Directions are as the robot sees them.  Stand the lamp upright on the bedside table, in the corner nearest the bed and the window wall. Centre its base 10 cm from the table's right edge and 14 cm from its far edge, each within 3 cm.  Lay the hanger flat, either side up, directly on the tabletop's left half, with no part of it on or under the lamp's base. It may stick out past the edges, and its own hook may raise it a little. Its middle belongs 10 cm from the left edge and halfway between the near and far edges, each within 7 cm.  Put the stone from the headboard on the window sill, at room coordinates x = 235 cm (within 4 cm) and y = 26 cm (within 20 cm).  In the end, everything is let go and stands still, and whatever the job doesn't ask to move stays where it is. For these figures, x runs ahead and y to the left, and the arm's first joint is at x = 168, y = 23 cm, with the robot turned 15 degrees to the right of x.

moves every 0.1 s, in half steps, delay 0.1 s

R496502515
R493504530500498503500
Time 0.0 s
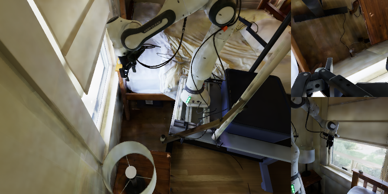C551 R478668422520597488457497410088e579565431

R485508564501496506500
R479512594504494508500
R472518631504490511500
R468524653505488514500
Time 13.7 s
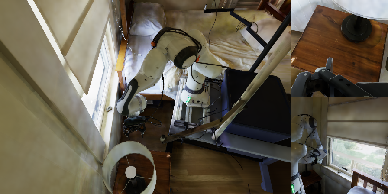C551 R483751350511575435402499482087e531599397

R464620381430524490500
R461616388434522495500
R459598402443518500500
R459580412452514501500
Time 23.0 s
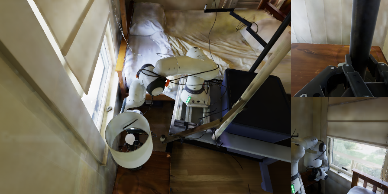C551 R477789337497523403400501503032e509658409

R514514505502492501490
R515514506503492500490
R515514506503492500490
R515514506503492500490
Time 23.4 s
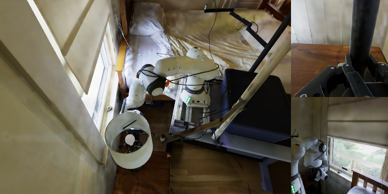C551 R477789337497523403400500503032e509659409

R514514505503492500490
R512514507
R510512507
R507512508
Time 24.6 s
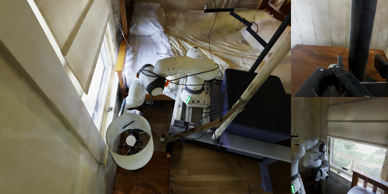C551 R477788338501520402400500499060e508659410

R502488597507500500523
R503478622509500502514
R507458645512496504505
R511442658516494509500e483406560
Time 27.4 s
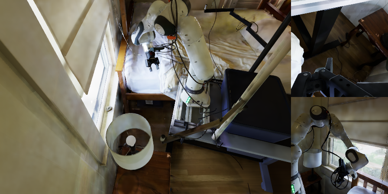C551 R522714491527572436434466433088e535585452

R532446671527474538500
R533446672528474536500
R536444672531472536500
R538444673531470536500e553478530
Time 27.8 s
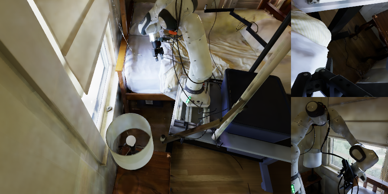C551 R534706514523580444444464425088e543582458

R539440674534470535500
R542436674535470534500
R537436665536472532500
R533436657534472531500
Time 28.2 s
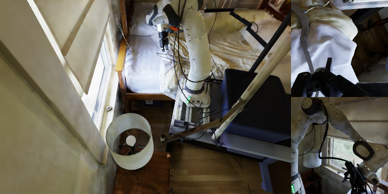C551 R547698536518587455456466417088e549580463

R521444638532472527500
R515448626530474523500
R504458605528476519500
R493464592526478515500
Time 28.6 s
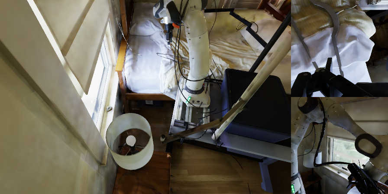C551 R557690552512593465465471411088e554579466

R484472575523480512500
R476476565522482511500e516492499
R470482553520484510500e512492497
R465486546517486510500
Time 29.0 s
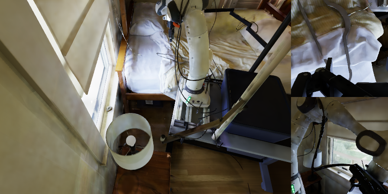C551 R561687558511594469469474408088e555579468

R460488540516488509500
R458488539516488509500
R457488538516488509500
R458488536516488509500
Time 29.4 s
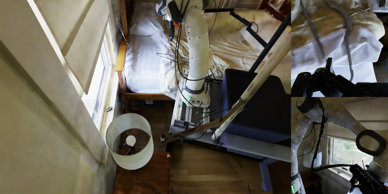C551 R561687559511595470470475408088e556579468

R464488531513490510500
R474492521510494507500
R487496510505496504500
R495500504
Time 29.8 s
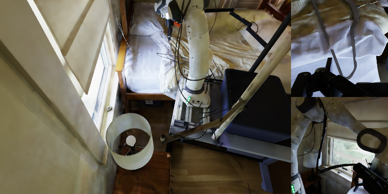C551 R556685564510597476476479405088e557579467

hold
R500504497
R500506497
R500506497
R500504497
R501504498
R501504498
R501504498
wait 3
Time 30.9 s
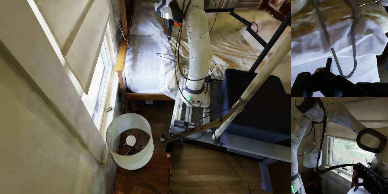C551 R556686563509597477476479405088e557579467

hold
R502518494
R504536488
R509570474500498503486
R513596462500496503486
R516614455500494503474
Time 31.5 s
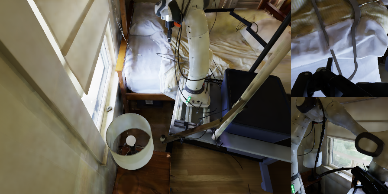C551 R557691562509597477476479405081e556579467

R516620452499492502484
R515620454500492503472
R514620458499492504479
R515612466499492504478
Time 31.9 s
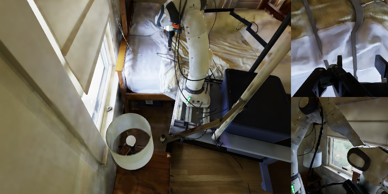C551 R559709555509597477479479404053e553581468

R516604472499492504487
R514586481500494503490e492524531
R511570486500494503500e496520529
R504550491
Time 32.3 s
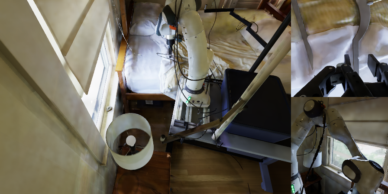C551 R561724550509597477482479404035e549585472

R502536494
R501524498
R500516500
R500510500499498504464
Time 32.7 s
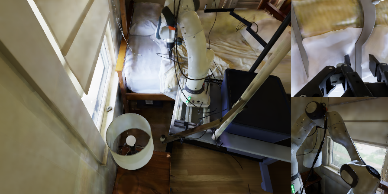C551 R561730548509597477483479404035e548587474

R500510500500498503464
R500510500500498503466
R498512493498498503476
R498512493498498503485
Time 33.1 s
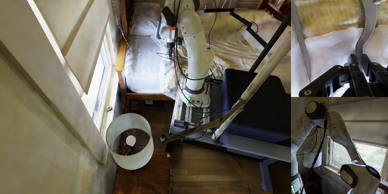C551 R562730549509597478484480403013e548587474

R498512493498498503488
R499502494498498503488
R501490496498498503488
R499466492
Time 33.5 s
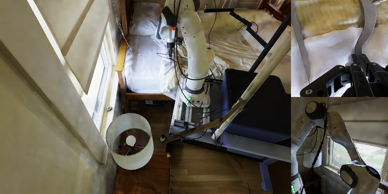C551 R562730549509597478484479403011e549587474

R497440488
R492422481
R488410473
R487416468
R486428465
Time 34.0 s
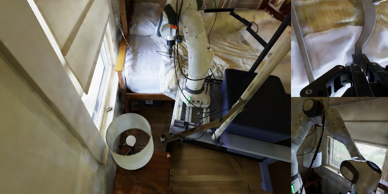C551 R561723549508597479486480403011e551584471

R494450468
R499466474
R504476481
R506480485
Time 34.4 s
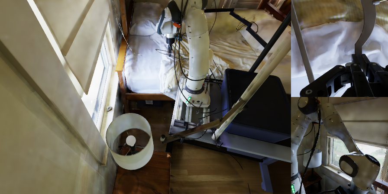C551 R558718547506597478486479403011e555580467

R507480488
R507478488
R504480491
R500484493
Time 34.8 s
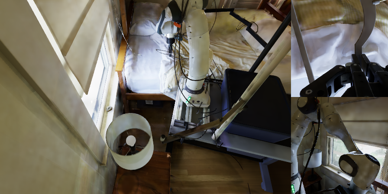C551 R559717546508597477486479403011e555579467

R501492496
R500498497
hold
hold
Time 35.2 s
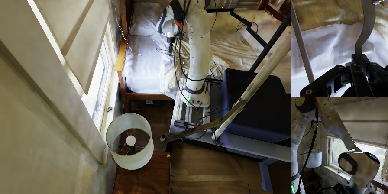C551 R559715545507597477485478404011e557578466

hold
R500502503
R502502504
R502502504
R502502504
R502502504
R502502504
R502502504
R502502504
R502502504
R502502504
R502502504
R499500504
R499500504
R499500504
hold
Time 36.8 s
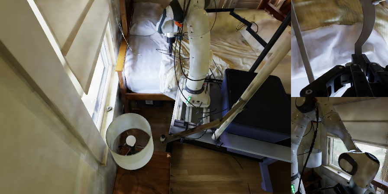C551 R559715545508597477485478404011e557578466

hold
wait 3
R494486495501504498490
R486472492502506497490
R470456480505510494490
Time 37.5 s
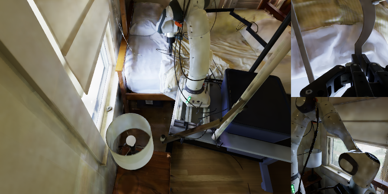C551 R559715545508597477484479404011e557578465

R452440467508512493490
R429448444508514489490
R415460424510516487490
R407490400510514483490
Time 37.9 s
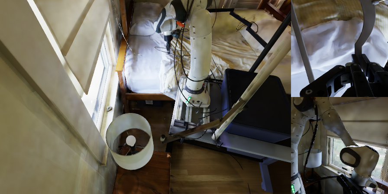C551 R553709544515597482478486404011e558575460

R407512388513510480490
R408530376517506478490
R410542370520502477490
R412546357523498480490
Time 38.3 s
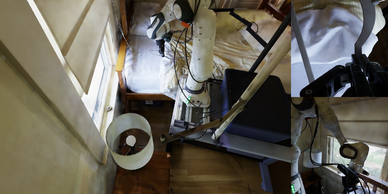C551 R539710530527596488472496404011e559572453

R413544350525494484490
R415536336526488489490
R418528326524484495490
R423514315523480502490
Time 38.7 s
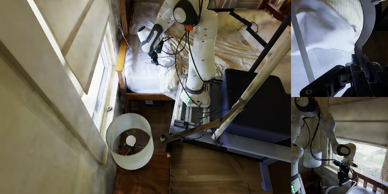C551 R525716510539592503477513404011e557572446

R428502309521478508490
R436488305516476515490
R442478304514476518490
R450464303510474523490
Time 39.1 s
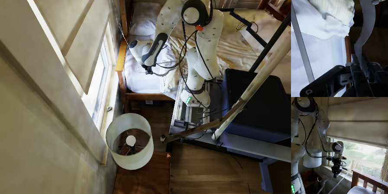C551 R512718484536591521489526404011e561569440

R459456304509472524490
R469444307505470526490
R480436310504470528490
R491428316503470530490
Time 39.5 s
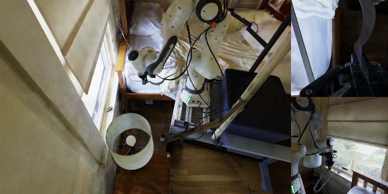C551 R501713455520593531501531405011e571567439

R498422319503468530490e606492519
R509420322500468530490e606496522
R516418325499466532490
R530418330496466532490
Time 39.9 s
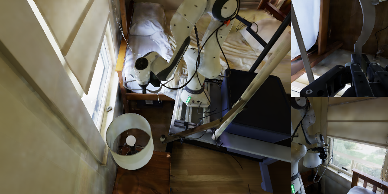C551 R497703425499594533511533406011e582566440

R537420333493466532490
R552424334492466531490
R561430336490464530490
R572444334488462529490
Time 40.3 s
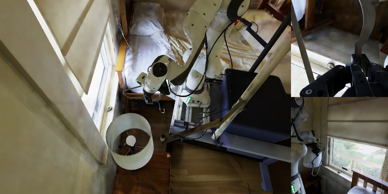C551 R499691397478594527523532408011e591566442

R579458334485460526490
R586478335484458525490
R591492338485456524490
R600508343484450521490
